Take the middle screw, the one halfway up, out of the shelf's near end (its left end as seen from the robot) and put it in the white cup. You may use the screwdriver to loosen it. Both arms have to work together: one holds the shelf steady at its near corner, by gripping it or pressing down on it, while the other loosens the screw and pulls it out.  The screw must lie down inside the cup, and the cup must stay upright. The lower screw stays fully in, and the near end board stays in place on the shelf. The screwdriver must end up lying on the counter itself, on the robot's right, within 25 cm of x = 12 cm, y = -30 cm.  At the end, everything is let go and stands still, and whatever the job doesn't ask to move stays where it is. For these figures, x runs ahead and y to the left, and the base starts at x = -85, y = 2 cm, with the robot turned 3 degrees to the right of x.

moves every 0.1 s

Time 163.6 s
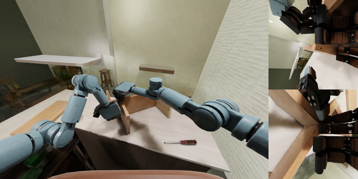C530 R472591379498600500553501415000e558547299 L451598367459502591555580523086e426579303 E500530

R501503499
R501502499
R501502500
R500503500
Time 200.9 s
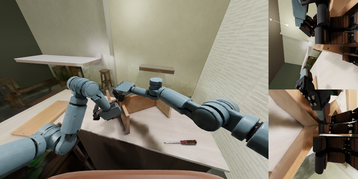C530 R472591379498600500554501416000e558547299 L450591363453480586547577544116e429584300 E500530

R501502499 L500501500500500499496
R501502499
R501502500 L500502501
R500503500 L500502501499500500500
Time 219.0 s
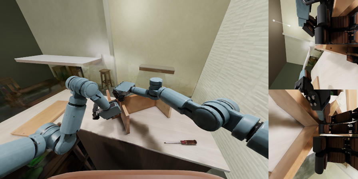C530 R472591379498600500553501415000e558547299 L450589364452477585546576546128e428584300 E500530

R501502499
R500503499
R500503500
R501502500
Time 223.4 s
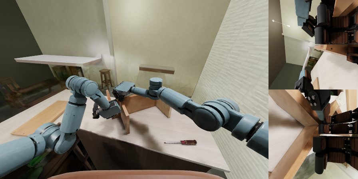C530 R472591379498600500553501415000e558547299 L449589365453478586547576545128e428583300 E500530

R500503499
R501502500
R501502500
R501502499
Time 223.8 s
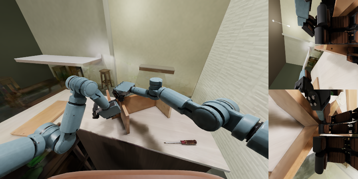C530 R472591379498600501553501415000e558547299 L449589365453478586547576545128e428583300 E500530

R500503499
R500502500
R501502500
R501503499
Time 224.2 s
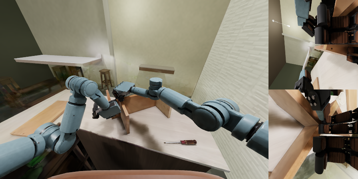C530 R472591379498600501553501415000e558547299 L449589365453478586547576545128e428583300 E500530

R500502499
R500502500
R501503500
R501503500
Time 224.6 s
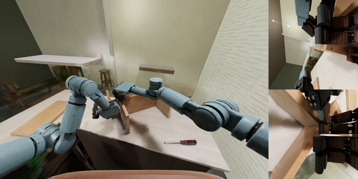C530 R472591379498600501554501416000e558547299 L449589365453478586547576545128e428583300 E500530

R500502499
R501502499 L501500500
R501503499 L501500501
R500502500 L501500500
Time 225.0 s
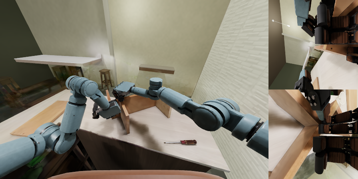C530 R472591379498600500553501415000e558547299 L449589365453478586547576545128e428583300 E500530

R501502500 L502500500
R501503500 L503499501
R500503499 L502499501
R500502499 L502499501
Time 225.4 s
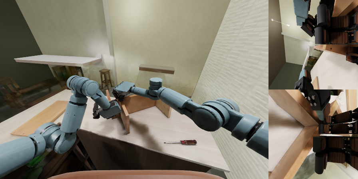C530 R472591379498600501553501415000e558547299 L449589365452479585546576545127e428583300 E500530

R501502500 L502499501
R501503500 L502499501
R501503499
R501502499
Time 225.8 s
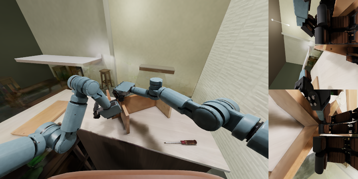C530 R472591379498600501553502415000e558547299 L450589365452479585546576545127e429583300 E500530

R500502500
R500503500
R501502500
R501502499
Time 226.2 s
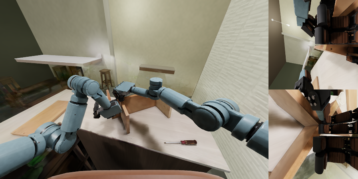C530 R472591380498600501553501415000e558547299 L450589365452478585546576545128e429583300 E500530

R501503499
R500503500
R500502500
R501502499
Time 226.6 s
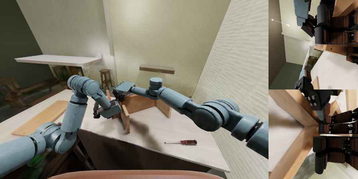C530 R472591380498600501553501415000e558547299 L450589365452478585546576545128e429583300 E500530

R501503499
R501502500
R500502500
R500503500
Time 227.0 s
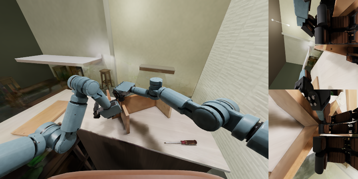C530 R472591380498600500553501415000e558547299 L450589365452478585546576545128e429583300 E500530

R501503499
R501502499
R501502500
R501502500
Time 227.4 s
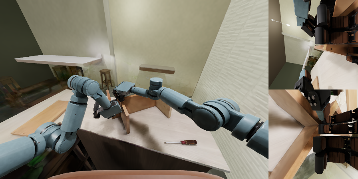C530 R472591380498600500553501415000e558547299 L450589365452478585546576545128e429583300 E500530

R501503500
R500503499 L501500499
R500502499 L501500498
R501502500
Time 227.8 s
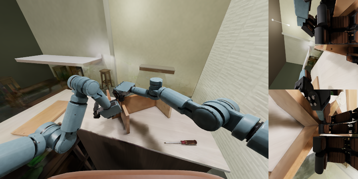C530 R472591380498600500553501415000e558547299 L450589365452478585546576546128e429583300 E500530

R501503500
R501503499
R500502499
R500502500
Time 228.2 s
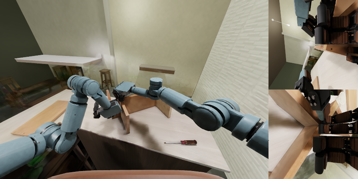C530 R472591380498600500553501415000e558547299 L450589365452478585546576546128e429583300 E500530

R501502500
R501503500
R501503500
R501502499
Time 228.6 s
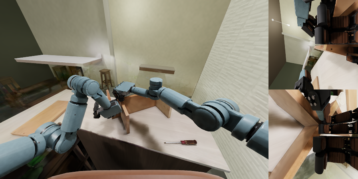C530 R472591380498600501553501415000e558547299 L450589365452478585546576546128e429583300 E500530

R501502499
R500502499
R500503500
R501503500
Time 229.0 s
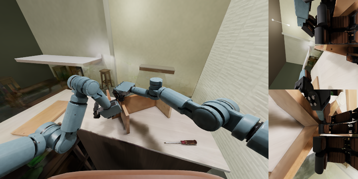C530 R472591379498600500553501415000e558547299 L450589365452478585546576546128e429583300 E500530

R501502500
R500502499
R500503499 L499501500
R501502500 L499501499
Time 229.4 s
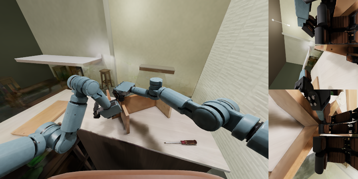C530 R472591379498600501553501415000e558547299 L450589365452478585546576546128e429583300 E500530

R501502500 L498501499
R501503499 L498501499
R501503499
R500502500 L500502500
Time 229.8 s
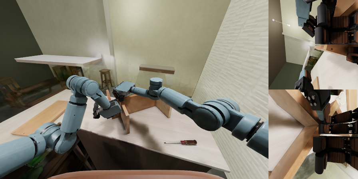C530 R472591379498600501553501415000e558546299 L450589365452478585547576546128e429583300 E500530

R500502500 L499501501
R501503499 L499500502
R501503499 L499500502
R501502500
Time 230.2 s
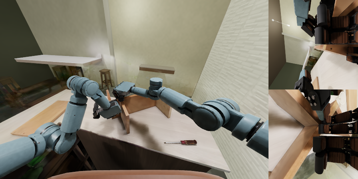C530 R472591379498600501553501415000e558547299 L450589365452478585547576545128e428583300 E500530

R500502500
R500502500
R501503499
R501503499
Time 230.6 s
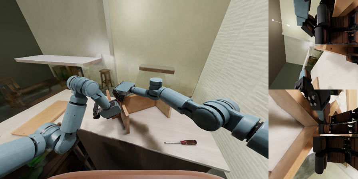C530 R472591379498600501553502415000e558547299 L450589365452478585547576545128e428583300 E500530

R501502500
R500502500
R500502499
R501503499
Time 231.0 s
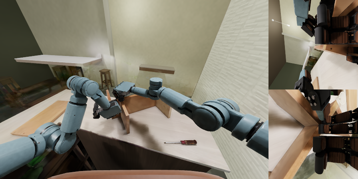C530 R472591379498600501553501415000e558547299 L450589365453478585547576545128e428583300 E500530

R501503500
R500502500
R501502499
R501503499
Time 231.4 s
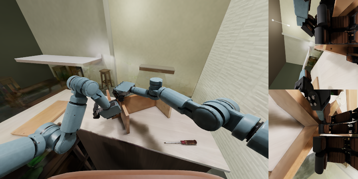C530 R472591379499600501553502415000e558547299 L450589365453478585547576545128e428583300 E500530

R501503500
R500502500
R500502500
R501503499
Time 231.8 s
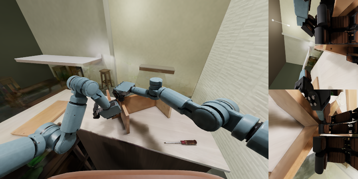C530 R472591379498600501553501415000e558547299 L450589365453478585547576545128e428583300 E500530

R501502499
R500502500
R501503500
R501503499
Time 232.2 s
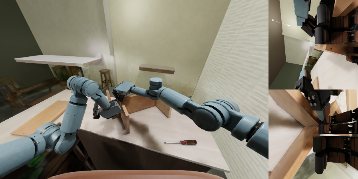C530 R472591379498600501553502415000e558547299 L450589365452478585547576545128e428583300 E500530

R501502499
hold
R500502500
R500503499
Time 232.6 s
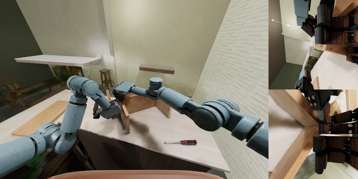C530 R472591379498600500553501415000e558547299 L450589365453478585547576545128e428583300 E500530

R501503499
R501502500
R500502500
R500502499
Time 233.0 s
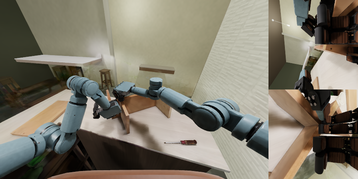C530 R472591379498600500553501415000e558547299 L450589365453478585547576545128e428583300 E500530

R501503500
R501503500
R501502500
R501502499
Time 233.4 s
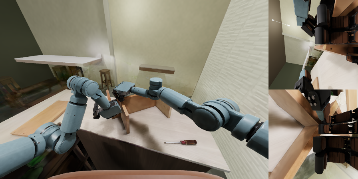C530 R472591379498600501553501415000e558547299 L450589365453478585547576545128e428583300 E500530

R500503499
R500502500
R501502500
R501503500
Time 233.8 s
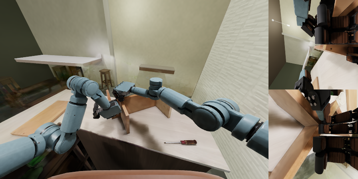C530 R472591379498600500553501415000e558547299 L450589365453478585547576545128e428583300 E500530

R500502499
R501502499
R501503500
R500503500
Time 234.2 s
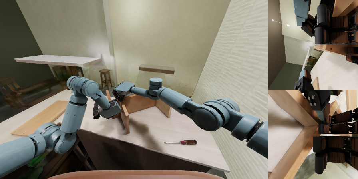C530 R472591379498600500553501415000e558547299 L450589365453478585547576545128e428583300 E500530

R500502499
R501502499
R501503500
R501502500
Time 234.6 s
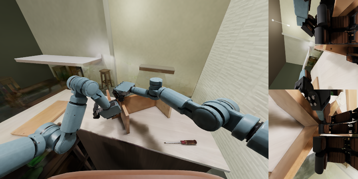C530 R472591379498600500553501415000e558547299 L450589365453478585547576545128e428583300 E500530

R501502500
R501503500
R500503499 L500500501
R500502499 L499500502
R501502500 L499501501499501500494
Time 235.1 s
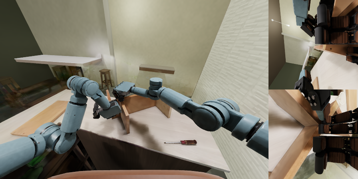C530 R472591379498600500553501415000e558547299 L450590365453479586547576545126e428583300 E500530

R501502500 L500502500499501499494
R501502500 L500502500
R500503499 L500503500
R500502499 L500502501499500500500
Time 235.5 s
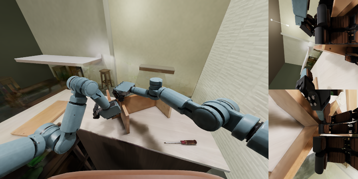C530 R472591379498600501553501415000e558547299 L450590365453480586548576544120e428584300 E500530

R501502500 L500502501
R501503500
R501503500 L500502500499500500494
R501502499 L500502500499500500494
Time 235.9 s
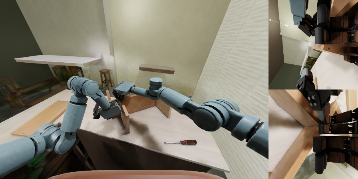C530 R472591379498600501553501415000e558547299 L450591365454481587548577543116e428583300 E500530

R501502499 L500502501
R500502500 L500502501499500499500
R500503500 L500502500
R501503500 L500502500499501500500
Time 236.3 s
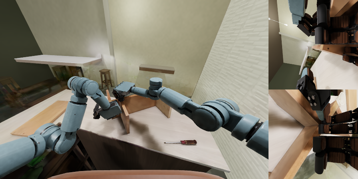C530 R472591379498600500553501416000e558547299 L450592366454482587549577542114e428584300 E500530

R501502499
R501502499
R501503500
R500503500
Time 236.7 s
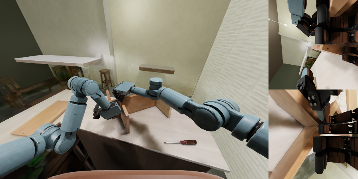C530 R472591379498600500553501415000e558547299 L450592366454482587549577541113e428584300 E500530

R500502499
R501502499
R501502500
R500502500
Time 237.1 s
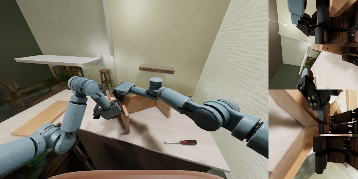C530 R472591379498600500553501415000e558547299 L450592366454483587549577541113e428584300 E500530

R500503499
R501503499
R501502500
R501502500
